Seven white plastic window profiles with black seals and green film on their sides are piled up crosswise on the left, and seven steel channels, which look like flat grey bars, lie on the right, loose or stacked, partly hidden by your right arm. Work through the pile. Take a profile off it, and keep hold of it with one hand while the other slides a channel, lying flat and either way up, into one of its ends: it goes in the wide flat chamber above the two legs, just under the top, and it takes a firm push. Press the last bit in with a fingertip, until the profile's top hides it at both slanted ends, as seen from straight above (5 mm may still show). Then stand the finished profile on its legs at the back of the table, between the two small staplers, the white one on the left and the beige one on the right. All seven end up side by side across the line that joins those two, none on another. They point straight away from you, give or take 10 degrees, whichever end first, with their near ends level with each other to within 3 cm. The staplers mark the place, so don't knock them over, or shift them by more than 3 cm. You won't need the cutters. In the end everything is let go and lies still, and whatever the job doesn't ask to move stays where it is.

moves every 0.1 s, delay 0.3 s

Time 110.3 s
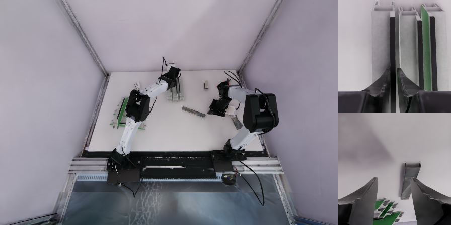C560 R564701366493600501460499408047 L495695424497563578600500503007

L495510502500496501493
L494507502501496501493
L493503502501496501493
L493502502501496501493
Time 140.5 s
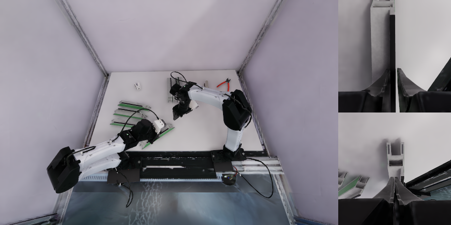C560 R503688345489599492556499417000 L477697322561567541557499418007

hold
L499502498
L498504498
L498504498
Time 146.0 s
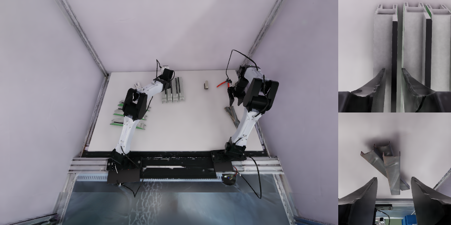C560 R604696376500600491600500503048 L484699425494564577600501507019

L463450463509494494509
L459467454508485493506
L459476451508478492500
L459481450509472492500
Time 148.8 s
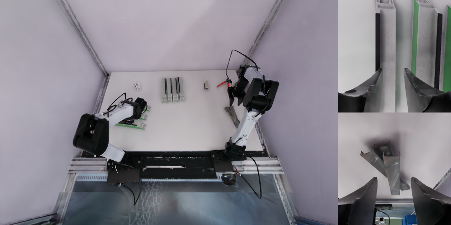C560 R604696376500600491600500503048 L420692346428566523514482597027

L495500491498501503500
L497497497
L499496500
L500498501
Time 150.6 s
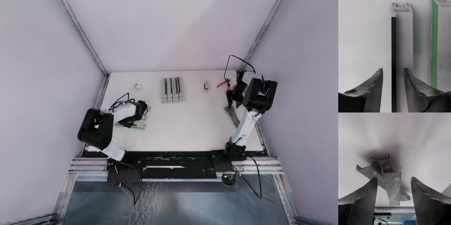C560 R604704375500600492600500505048 L417697341423562513516499599027

R497505495 L501506501
R497505494 L501505501
R497503495 L501505501
R498502497 L501505501
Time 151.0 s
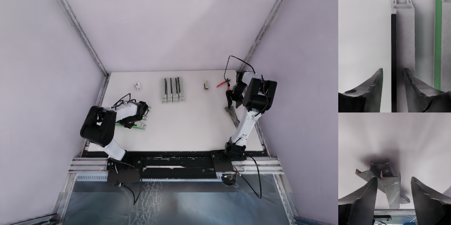C560 R605705376501600493600500505048 L417699341423562512516501599027

R498501499 L501504501
L502504500
L503505500
L503505500
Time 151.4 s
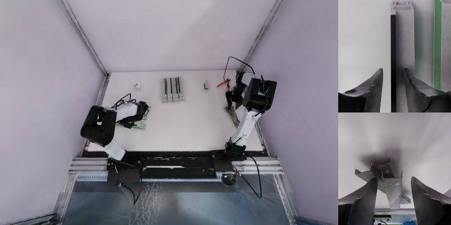C560 R604706374500600492600500505048 L417699341422561512516501599027

L504504500500500497500
L504504500500500497500
L504504500500500497500
R500500500500500500460 L504504499500499497472
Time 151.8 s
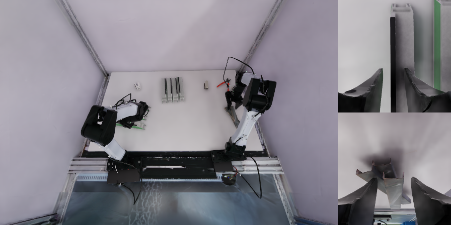C560 R604706374500600491600500506048 L416699342421560512516502599027

R500500500500500500460 L504504499500499497472
R500500500500500500463 L503504497498500497483
R500500500500500500475 L503504496498500497494
R500500500500500500475 L503504496498499497494
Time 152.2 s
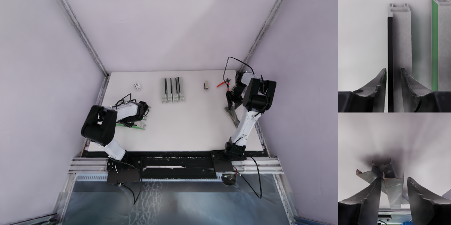C560 R604706374500600491600500506031 L417699342421560513516500599012

R500500500500500500475 L502504496498499497493
R500488500 L502487496498499497493
R500477500 L502471496498500497493
R501469501 L503458496498500497493
R501461503 L501446497
R501467503 L496452499
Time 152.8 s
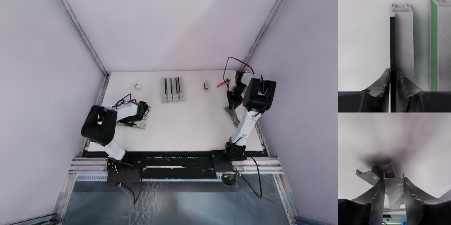C560 R604706374500600491600500506026 L417699342421560513516500599007

R500473500 L492463498501501505493
R500479499 L490475496500501507493
R501480501 L490479497500501507493
R501481502503500499490 L490479500502502507493
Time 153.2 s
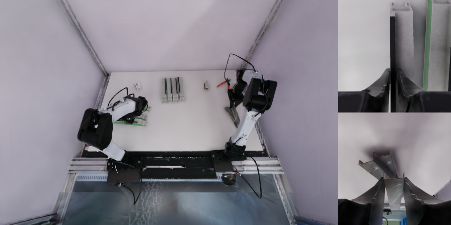C560 R604701375500600490600501506026 L420691342426567510515500599007

R501481503504500499490 L491479502503502507493
R501483504504500499490 L491480504504502506493
R501487504503500500490 L492482505504502506493
R501495502 L493487505503501506493
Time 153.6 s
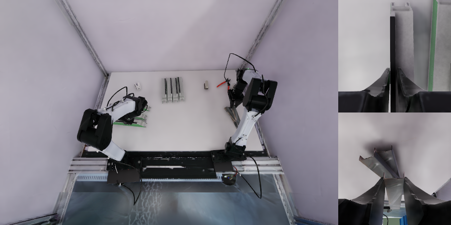C560 R604699374500599489600501506026 L420690340426567508514504599007

L494493503502501505493
R500504498 L496498502501501504493
R501504498 L498500502
R501504499 L499502501
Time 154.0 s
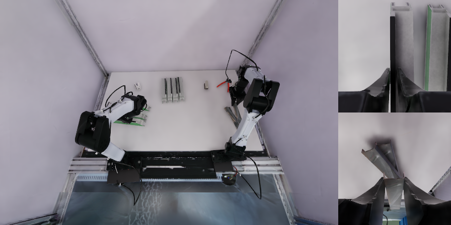C560 R604695375501600493600500506026 L418685341424564511515502599007

R501504499 L500503500
R501504499 L501503500
R500504499 L501503500
R500504499 L501503500
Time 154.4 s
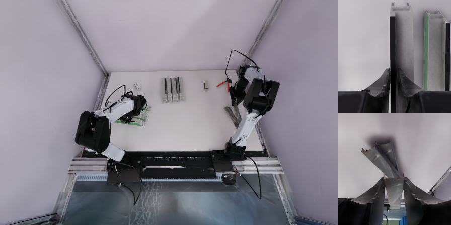C560 R604695375501600493600500506026 L417684342422562512516501599007

R500504499 L501503500
R500504499 L501503499
R500504499 L501503499
R500504499 L500503498
R500503499 L500503498
R500502499 L500503498
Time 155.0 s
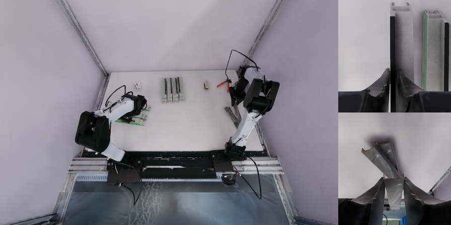C560 R604695375500600493600500506026 L418684342423562512516501599007

L500502498
hold
hold
hold
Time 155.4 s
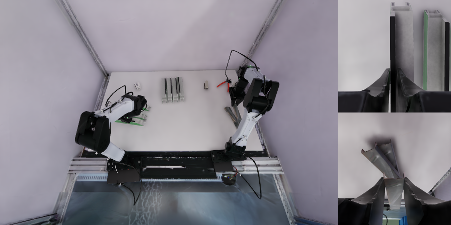C560 R604696375500600492600500506026 L418685342422562512516501599007

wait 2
L507498500498507500493
L514496500497515500493
L525492499497524500493
L532486499499529500493
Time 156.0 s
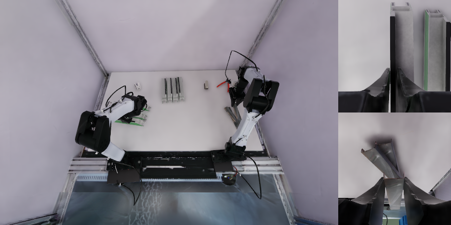C560 R604696375500600491600500506026 L418685342422562512516501599007

L536482500501532499493
L537482501502533499493
L536485502502533500493
L537487503503533500493
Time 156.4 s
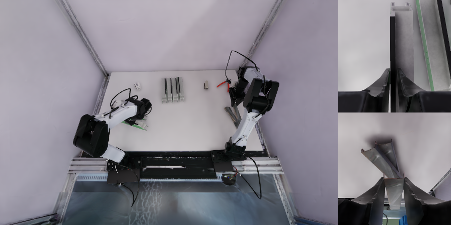C560 R604696375500600491600500506026 L427684340429563530542504591007

L537488504503533499493
L537489505504533499493
L537489504504533498493
L540489503504534497493
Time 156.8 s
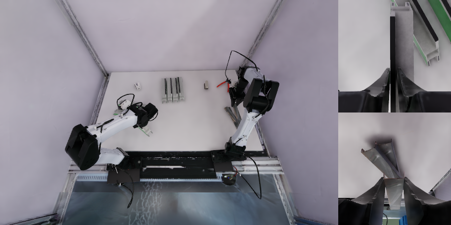C560 R604696375500600491600500506026 L437681339441564550567504574007

L542490502503535496493
L544490501503535495493
L546490500502536495493
L549490499503537494493
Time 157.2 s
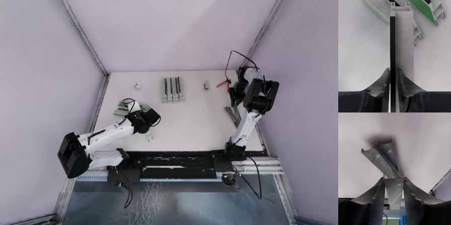C560 R604696374500600491600500506026 L447680337463562569589503545007

L551489498503538493493
L552487497503539492493
L554484496504540492493
L556482495505541491493
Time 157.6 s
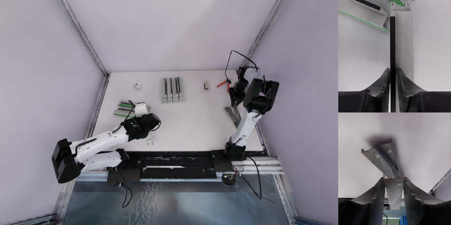C560 R604696374500600491600500506026 L456679335484563576598503518007

L556482494506543491493
L555481494507545490493
R488500500501506500490 L549482495508545490493
R477500499501512501490 L544482495509545489493
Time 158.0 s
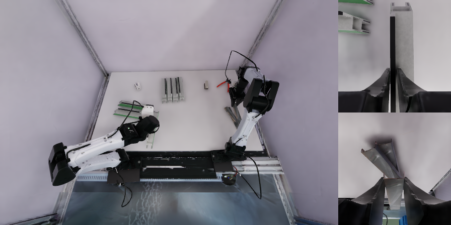C560 R604696374500600491600500506026 L467679332515565575598502479007

R462500498501521501490 L537484498510544489493
R448496500503527502490 L533484498512544489493
R439493501504532502490 L530485500513542489493
R437490502506536502490 L528484501513540489493
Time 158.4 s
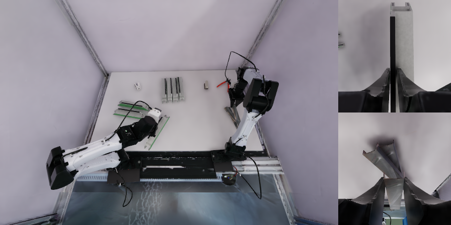C560 R602698374500600490600501501026 L474681329538565566586501449007

R437490503506539503490 L527478510515533487493
R438492503505540503490 L527473519518526485493
R438493504505541503490 L525487516515520487493
R437494505505541503490 L522502510511516489493
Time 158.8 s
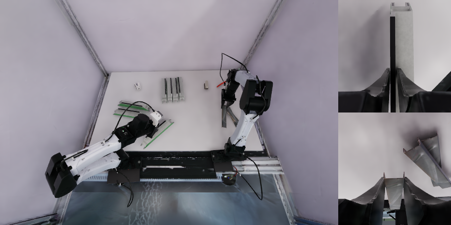C560 R582698372496600491596502473026 L474686328558564550566500425007

R437494505505541503490 L520506505508513490493
R437493506505541504490 L519503505508511490493
R442495505505538504490 L520492509510509488493
R446497504505535504490 L522485512512508487493
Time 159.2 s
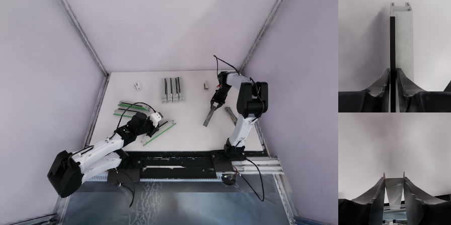C560 R564699370493600494582503443026 L475694329563564545558500418007

R454503500504527503490 L519489509509507488493
R461508498504520503490 L515496505506506491493
R467511496504514502490 L504501500501502497493
R471512495504510502490 L493507496496498502493
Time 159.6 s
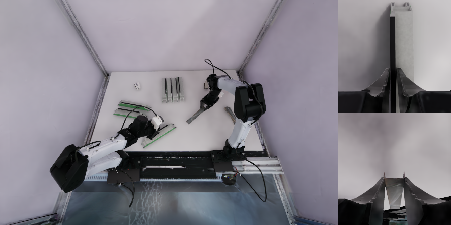C560 R550700369491600498565504424026 L476698329564563544556500417007

R479505500505507502490 L492507495496498503493
R486499505505505502490 L493507494496499503493
R492494509505505502490 L494506495496500502493
R495493508504504502490 L495506495496500502493
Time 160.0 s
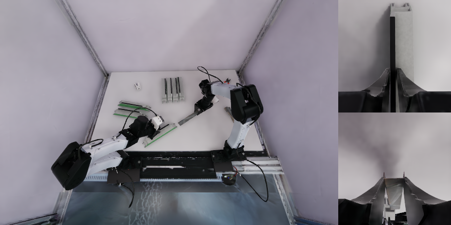C560 R540706364491600499556504417026 L477699330566561545556501417007

R496493506503503502490 L495506495496500502493
R496493505503502501490 L495506495496500502493
R497494504502501501490 L495506495496500502493
R497495503 L496506496497500502493
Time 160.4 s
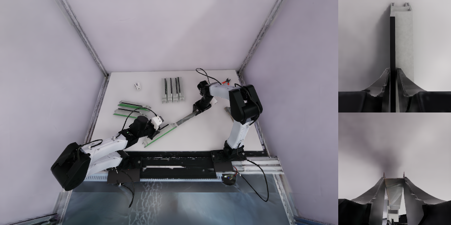C560 R539706365490600501554506416026 L476699330565561545556501417007

R498497502 L497505496497500501493
R498498501 L498505496
R498498501 L498505496
R498498501 L498504496
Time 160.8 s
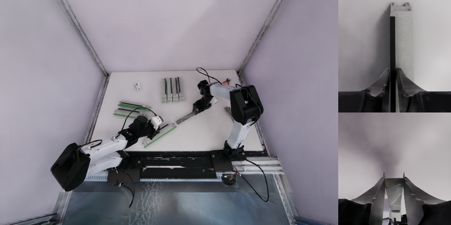C560 R539705366489599502553508415026 L476699330565561545556500417007

R499498502 L498504496
R499498502 L498504496
R500498502 L499504497
L499504497
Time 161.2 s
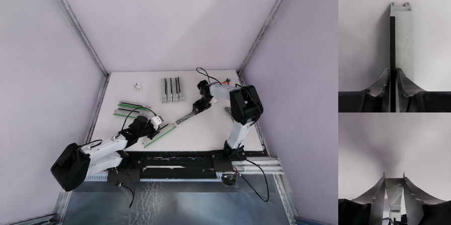C560 R538705366489599502553508415026 L476699330565561544556500417007

L499504497
L499503497
L499502497
L499503497
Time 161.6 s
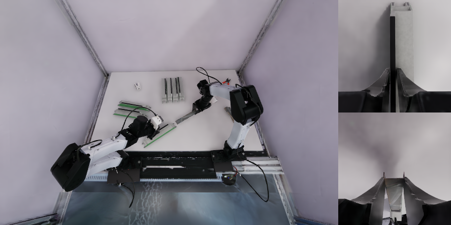C560 R538704366489599503553508416026 L476699330565562544557500418007

L499503498
L499503498
L499502498
hold
R495500498 L500501500
R490500496
R486500494499499501490
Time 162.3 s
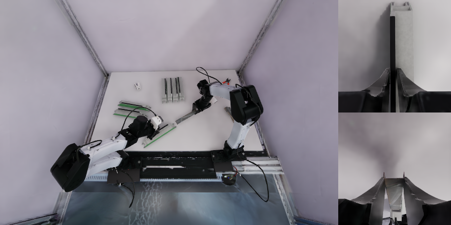C560 R538704367489599503553508416026 L476699329565562544557500418007

R483500492
R484500492
R484501492499501500490
R488501493500501499490
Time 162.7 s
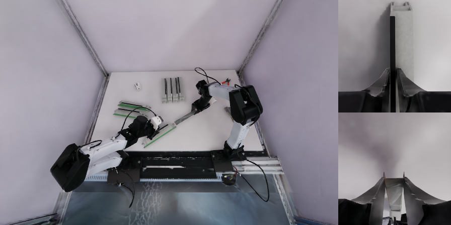C560 R536704366489599503554509416026 L476699329565562544557500418007

R492502495500501498490
R496502497500502497490
R499502498501502497490
R500502499501500497490
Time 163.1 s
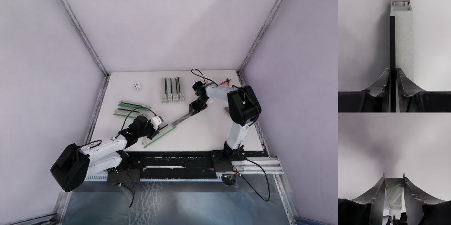C560 R531704363489599502556508417026 L476699329565562544557500418007

R501503499502498497490
R502503499501498496490
R502503499501499496490
R502503499501500496490
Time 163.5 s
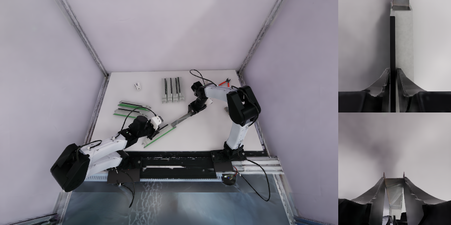C560 R530704363489599503556508417026 L476699329565562544557500418007

R502503499501500497490
R502502500
R502502499
R502502499
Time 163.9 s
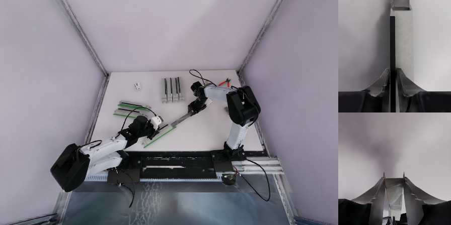C560 R530704363491599503556508418026 L476699329565562544557500418007

R501502499
R502502499
R502502499
R502502499
R502502499
R502502499
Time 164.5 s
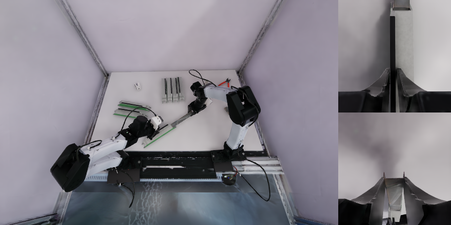C560 R530704363491600504557508418026 L476699329565562544557500418007

R502502499
R502502499
R500502498499500498490
R498501497498500497490
R496501497497500496490
R494500496496500495490
R492502496495501496490
R493503495494502496490
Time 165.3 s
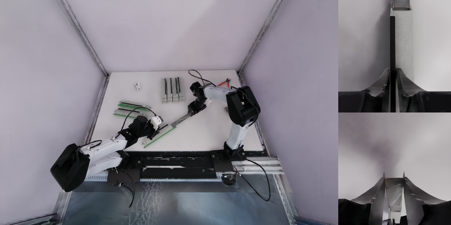C560 R530704363493600504556507418026 L476699329565562544557500418007

R489504492494502497490
R485503489495502498490
R478504484496501499490
R474503481496501500490
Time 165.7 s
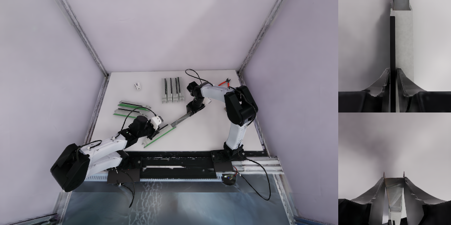C560 R528703362499600503557503418026 L476699329565562544557500418007

R471503480496502501490
R470503479496502501490
R470503479496502502490
R468503479495502503490
